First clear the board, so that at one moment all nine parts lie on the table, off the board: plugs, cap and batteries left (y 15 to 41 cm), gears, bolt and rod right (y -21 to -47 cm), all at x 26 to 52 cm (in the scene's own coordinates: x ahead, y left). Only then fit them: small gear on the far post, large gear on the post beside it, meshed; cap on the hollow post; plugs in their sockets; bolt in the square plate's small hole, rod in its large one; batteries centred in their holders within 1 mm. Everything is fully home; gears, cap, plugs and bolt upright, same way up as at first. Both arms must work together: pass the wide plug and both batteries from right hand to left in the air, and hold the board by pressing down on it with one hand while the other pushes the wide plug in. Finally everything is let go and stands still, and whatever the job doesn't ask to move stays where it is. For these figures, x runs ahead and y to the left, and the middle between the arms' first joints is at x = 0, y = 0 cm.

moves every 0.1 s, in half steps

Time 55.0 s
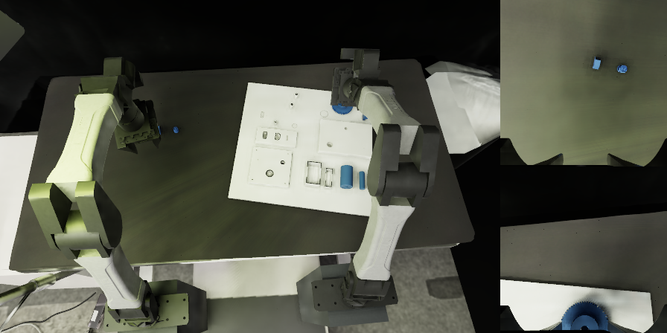C567 R571712395503576565600499496053 L437692345495598520596499527051

R500506496
R500504496
R500502496
R500502496
R500502496
R500502496
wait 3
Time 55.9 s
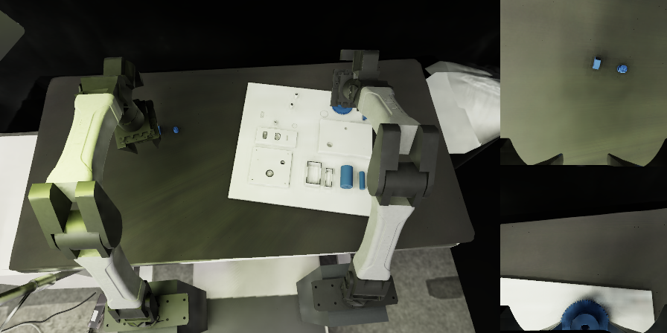C567 R571713395503577564600499496053 L437692345495598520596499527051

hold
hold
R500498500500500500460
R500498500500500500460
R500498500500500500460
R500498500500500500471
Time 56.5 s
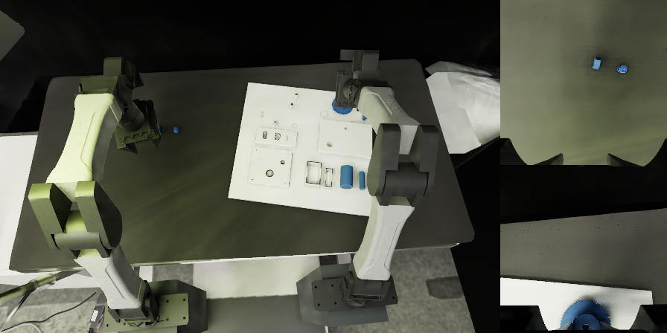C567 R571713395503577564600499496030 L437692345495598520596499527051

R500498500500500500471
R500498500500500500471
R500480500
R500462498
R507424492
R511388487
R526384468504508500490
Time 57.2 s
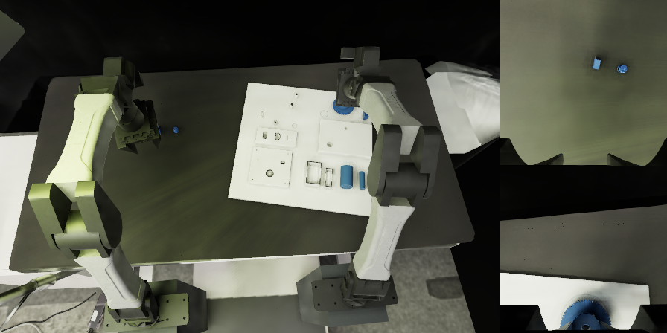C567 R571709393503579561600499496030 L437692345495598520596499527051

R540392449508514499490
R547418435508518499490
R556454420502520500490
R558478416498522500490
R556484422500522500490
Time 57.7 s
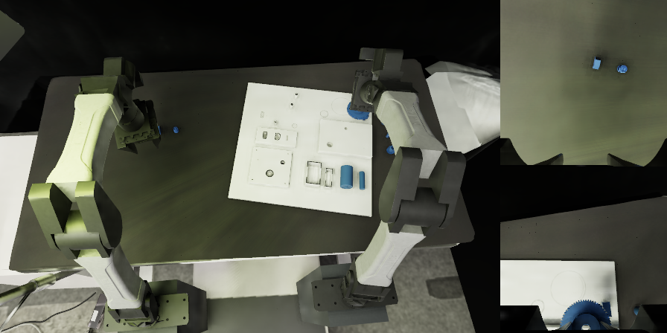C567 R578699380508578561599500488030 L437692345495598520596499527051

R555476426504522498490
R555466430508522499490
R555462436510520497490
R555466438512520497490
R555472438512520497490
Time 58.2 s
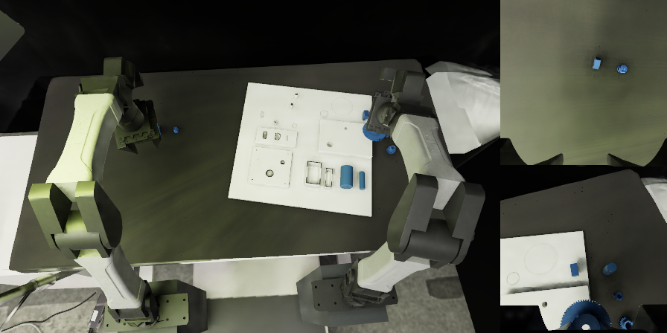C567 R587698363515580559597500476030 L437692345495598520596499527051

R553478438510520497490
R555480438508520497490
R555480438510520497490
R552482440510520495490
R550492439510520495490
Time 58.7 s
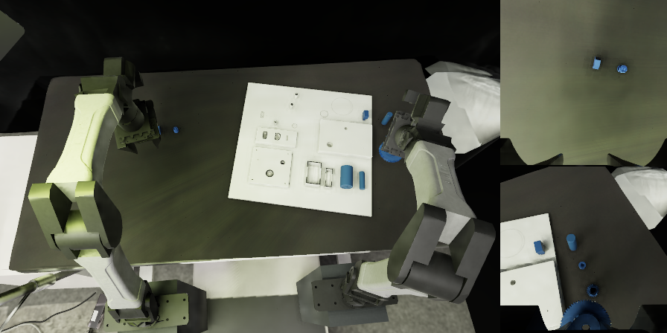C567 R596699349521580557594500465030 L437692345495598520596499527051

R548502443508520495490
R541514459508514497490
R534520474508508497490
R523522494510502495490
R516522507511498493490
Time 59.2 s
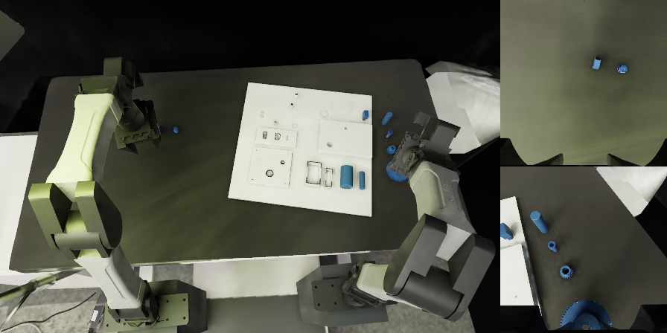C567 R602706338527580553590499456030 L437692345495598520596499527051

R513508515513498493490
R513508517510498495490
R513514517510498495490
R511520513506498496490
R509518509
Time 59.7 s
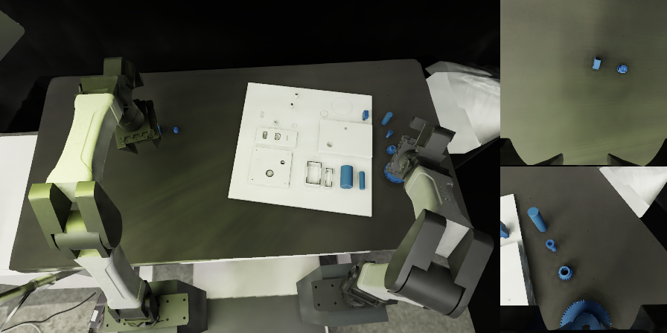C567 R602711339528578556590499457030 L437692345495598520596499527051

R509512509
R509508511506500496490
R509512509506500496490
R510516507
R508516507
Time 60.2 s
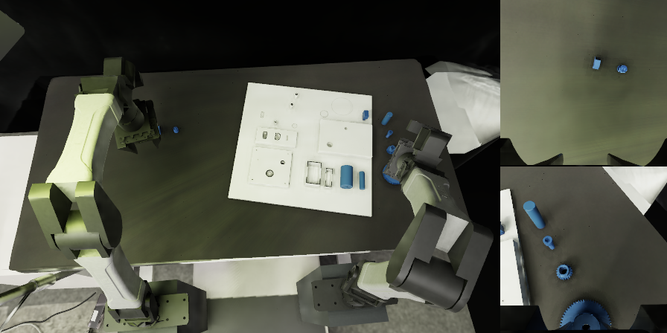C567 R602714339528578556590499457029 L437692345495598520596499527051

R509508509
R509502509
R508500505
R506500502
R506500500
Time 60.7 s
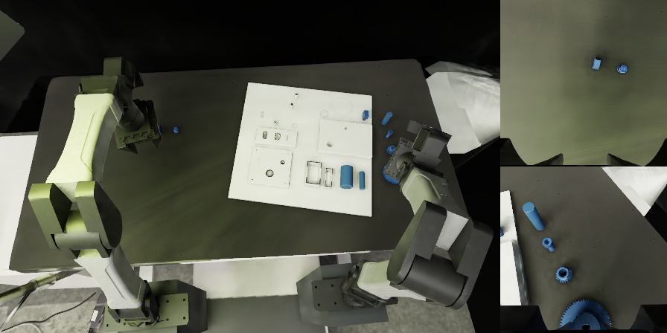C567 R602714340528577557590499457029 L437692345495598520596499527051

R506500500
R504500500
hold
hold
hold
R500502500500500502516
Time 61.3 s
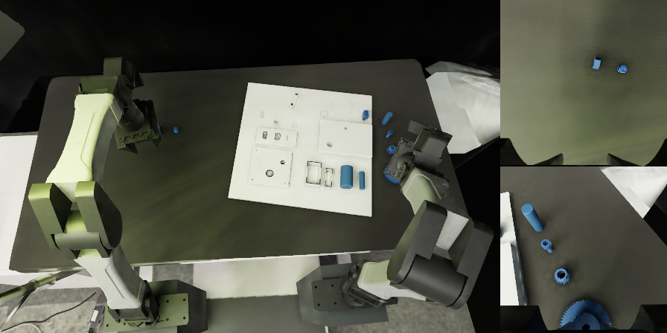C567 R603714340529576558590499457030 L437692345495598520596499527051

R500502500500500502516
R500502500500500500516
hold
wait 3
R500478500
R500460498
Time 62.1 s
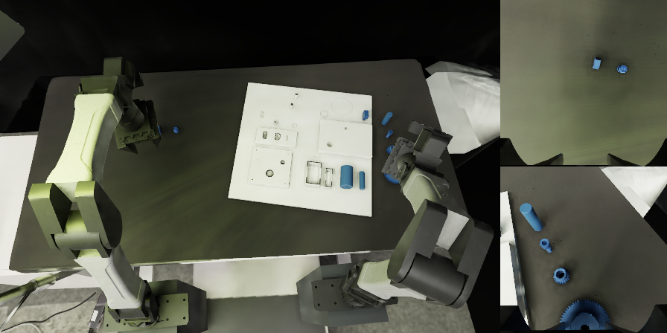C567 R603715340528577557590499457046 L437692345495598520596499527051

R496424504
R493386512
R483392535514492495500
R467420546525484494500
R448470550526478494494
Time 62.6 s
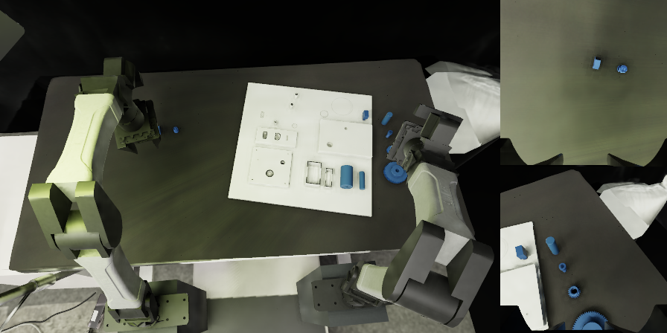C567 R602700345529572563591499459046 L437692345495598520596499527051

R443492562529476492494
R445492574535474490500
R450482589543474489500
R455480595547474489495
R455482597547472489495
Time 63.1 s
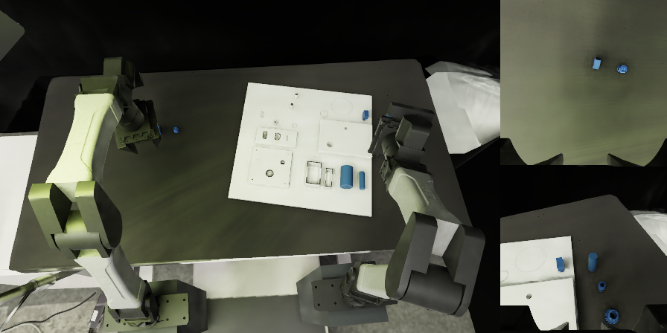C567 R590703357519557580597501477034 L437692345495598520596499527051

R462486588541476489500
R468486580539480491500
R481492567529488492500
R490498553520492495500
R495502542514496497500
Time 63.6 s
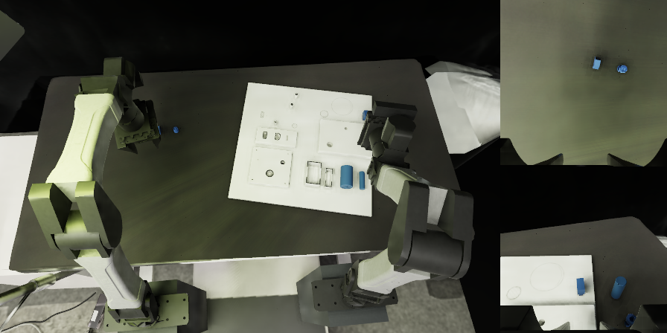C567 R586706368513545588599500486034 L437692345495598520596499527051

R498498534512496497500
R496494532510498497500
R496492530508498499500
R496494528508498499500
R500496528508498499500
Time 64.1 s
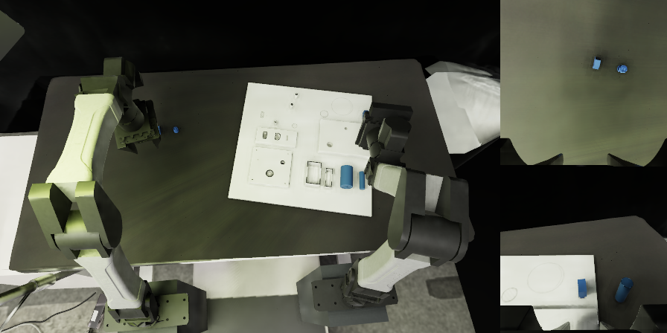C567 R585710370512544589599500487034 L437692345495598520596499527051

R500494530508498499500
R500490528508498499500
R500484526508498499500
R498480524508498499500
R498478522506498498500
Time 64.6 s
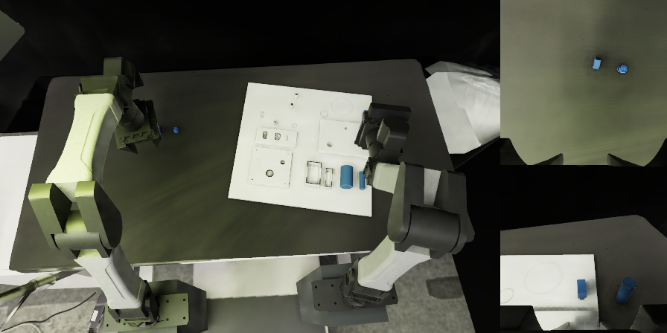C567 R586712372512543590599500487034 L437692345495598520596499527051

R499480520506498498500
R499482518
R497484516
R497486516
R497492510
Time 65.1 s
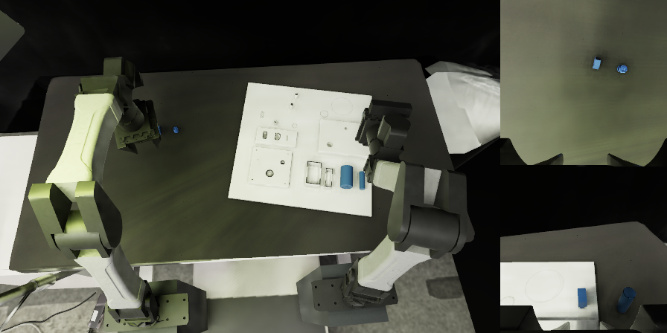C567 R586709374512541591599499487034 L437692345495598520596499527051

R498498504
hold
R498504498
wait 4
R503508510500498500500
R505512520500494500500
R506514526500492500500
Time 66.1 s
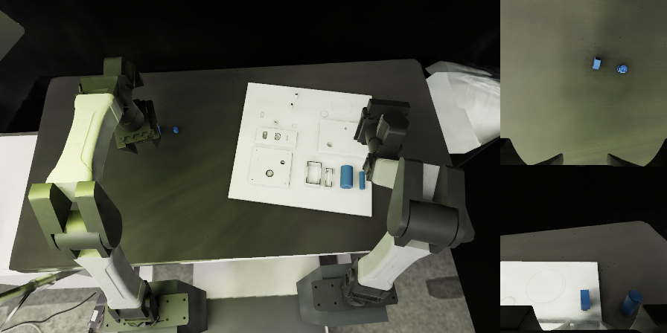C567 R585711376510541590599500489034 L437692345495598520596499527051

R507502521502494500500
R507496521502494500500
R509502517500494500500
R511504519
R513506515500496500500
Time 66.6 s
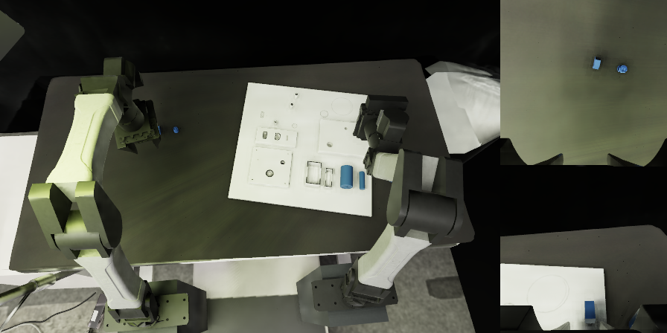C567 R585712380505541591600500494034 L437692345495598520596499527051

R511508515500496500500
R511506513
R511500509
R512496505
R512496503
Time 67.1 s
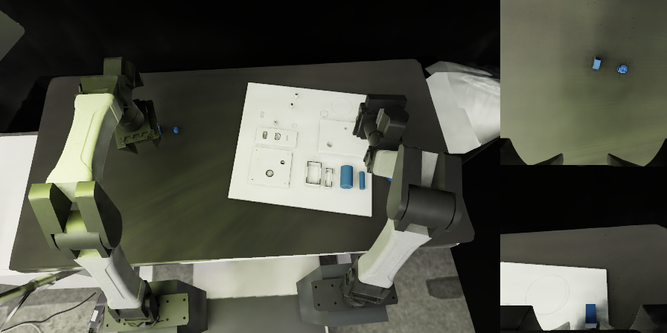C567 R585714381503541591600500497034 L437692345495598520596499527051

R512496503
R512496503
R510496503
R506496502
hold
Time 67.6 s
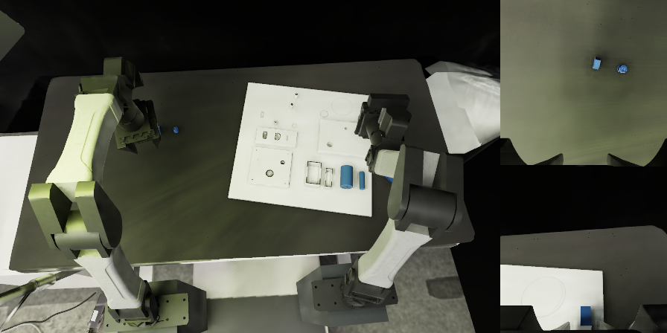C567 R586713382504541591600500496034 L437692345495598520596499527051

hold
hold
hold
R500500498500498500465
R500502498500498500465
R500500498500498500478
